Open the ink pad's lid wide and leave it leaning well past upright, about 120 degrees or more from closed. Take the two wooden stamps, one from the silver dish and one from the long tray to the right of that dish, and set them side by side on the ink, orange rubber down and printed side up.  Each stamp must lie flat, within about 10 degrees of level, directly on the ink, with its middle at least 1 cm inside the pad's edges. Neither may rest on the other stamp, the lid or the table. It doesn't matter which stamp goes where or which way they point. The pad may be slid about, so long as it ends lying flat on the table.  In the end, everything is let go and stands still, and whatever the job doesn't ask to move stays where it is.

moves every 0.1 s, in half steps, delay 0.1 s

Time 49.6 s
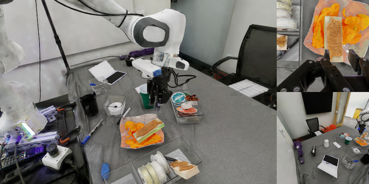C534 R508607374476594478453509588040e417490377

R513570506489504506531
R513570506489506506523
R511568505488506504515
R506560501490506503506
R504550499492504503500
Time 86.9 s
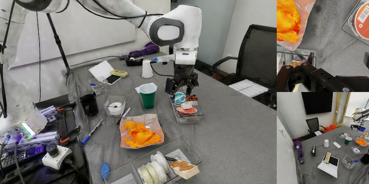C534 R536606377494599486586512549084e426501393

R494480297519516491500e496498400
R481480289519516489500e492496398
R473478288519514489500e486496397
R470478312514512488500e484496409
R475482360513510488500e482496430
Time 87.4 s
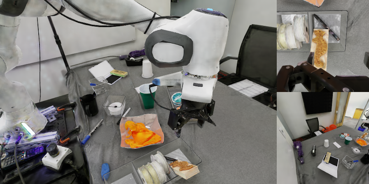C534 R532604333496600497591505540084e427501374

R487486419509506491500e488496455
R502490469505504493500e493498477
R510492499
R513492508
R511492505
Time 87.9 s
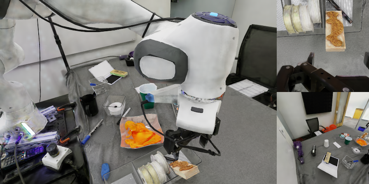C534 R529602319498600501593501537084e425501366

R508492499
R505494495
R505494495
R503496495
R502498498
